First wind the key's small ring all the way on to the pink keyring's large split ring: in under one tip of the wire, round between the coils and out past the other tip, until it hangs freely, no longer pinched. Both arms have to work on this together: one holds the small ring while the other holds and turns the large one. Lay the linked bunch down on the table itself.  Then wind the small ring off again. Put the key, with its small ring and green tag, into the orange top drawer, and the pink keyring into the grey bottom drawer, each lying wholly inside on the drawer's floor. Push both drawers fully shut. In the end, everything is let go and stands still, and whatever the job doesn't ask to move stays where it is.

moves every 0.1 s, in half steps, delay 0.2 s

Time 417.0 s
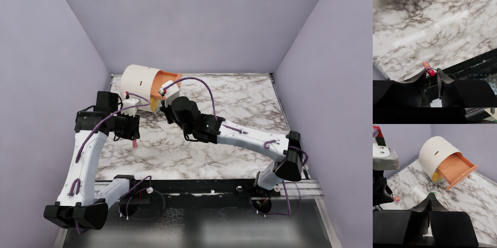C561 R477639350442525578580496560002 L445662326526587541594487468030

R512498599504552506499 L476504502504502517490
R513508601501542503499 L484502503504504512490
R522508590502534501499 L487502499503504510490
R522506590502532501499 L487502499503502510490
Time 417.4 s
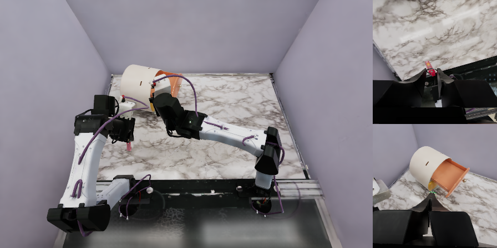C561 R471637360459520589591498542002 L439665326517589542596495472030

R517506590502530501499 L490502498502502507490
R512500575502524501499 L494502498
R514512580501522498499
R519522580500518496499
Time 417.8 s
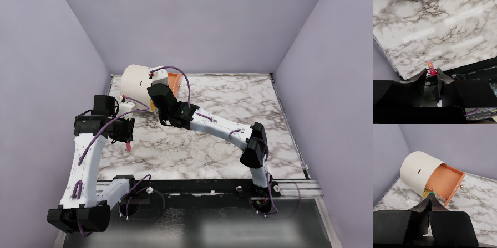C561 R469638372468519593595499532002 L438665326514589543596499471030

R513520584501516498499
R512524588501512498499
R508528580499510497499
R506528573499506497499
